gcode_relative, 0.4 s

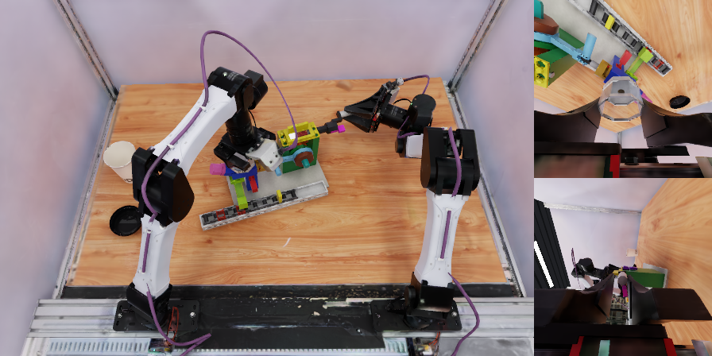R 512 -185 149, 44 90 4, 6 1 -100, 25. L 361 107 162, -12 -12 -99, -79 61 2, 66. Camera -179 3 955, 51 4 -86, 1 -100 -4

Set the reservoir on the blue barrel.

T1 G91 G1 X0.0 Y0.0 Z0.0 A0.0 B0.0 C0.0 S24.0
T2 G91 G1 X1.2 Y-0.4 Z-0.1 A-0.1 B0.0 C-8.5 S25.4
